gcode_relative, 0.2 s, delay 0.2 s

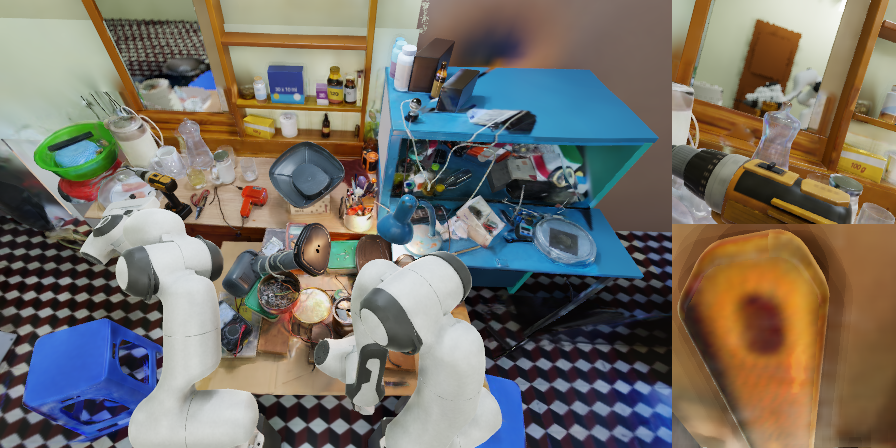R 162 -170 14, -7 -63 -77, 99 -10 -1, 38. L 696 676 286, 99 -12 -6, -9 -95 30, 78. Camera -112 -23 1149, 63 0 -78, 2 -100 2

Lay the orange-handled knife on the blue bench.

T1 G91 G1 X-0.4 Y-0.4 Z0.4 A-0.2 B0.1 C-0.2 S31.4
